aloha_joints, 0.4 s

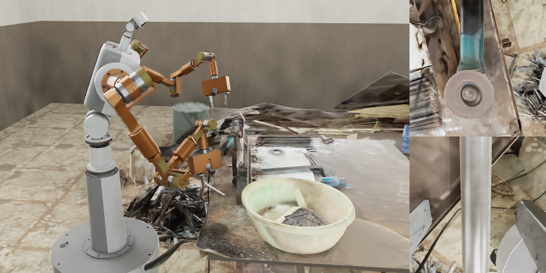R joints 145 -96 -111 -90 -3 121 100, 509 -164 14, 10 -22 -97, -90 -44 1, 47. L joints 19 50 -63 -102 -74 97 67, 659 344 252, 9 -39 -92, -81 50 -29, 77. Base. Head -5 54. Camera 216 -1795 856, 16 93 -34, 99 -17 0
[0.325, 0.876, -1.092, -1.788, -1.300, 1.690, 1.162, 0.91, 2.534, -1.672, -1.929, -1.567, -0.048, 2.105, 1.745, 0.56, 0.000, 0.000, 0.000, -0.080, 0.949]

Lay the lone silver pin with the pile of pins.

[0.325, 0.876, -1.092, -1.788, -1.300, 1.690, 1.162, 0.90, 2.534, -1.672, -1.929, -1.571, -0.048, 2.111, 1.747, 0.00, 0.000, 0.000, -0.001, -0.079, 0.947]
